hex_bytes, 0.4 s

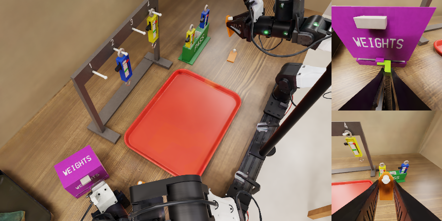R 223 548 672, -74 34 58, 61 -1 79, 29. L -201 772 170, -57 41 71, 77 -2 63, 12. Camera 794, 0 86 51, 100 0 0

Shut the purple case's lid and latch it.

800800800800800800CCC7F57E58058217E67EE92B
